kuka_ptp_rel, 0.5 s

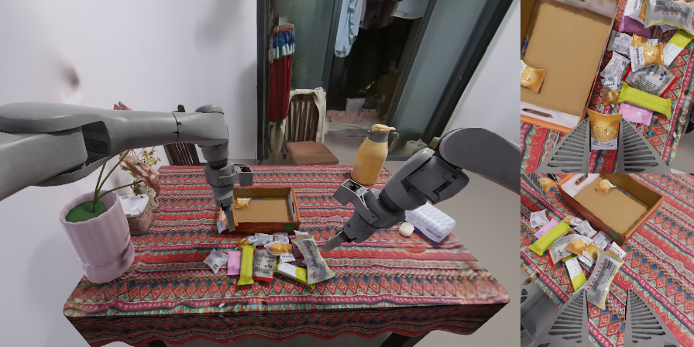R joints -12 -72 -36 -127 102 -78 -23, 451 -198 152, 28 25 -93, 67 -74 0, 68. L joints -38 30 100 -82 -34 66 -56, 556 124 120, -1 -6 -100, -95 -31 3, 47. Base. Camera 48 23 677, 82 -1 -57, 0 -100 0

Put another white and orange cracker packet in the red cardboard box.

R: GRIP(67.0)
L: PTP_REL {A1 1.29, A2 0.92, A3 -3.38, A4 0.48, A5 -1.94, A6 1.68, A7 3.15}
L: GRIP(43.5)
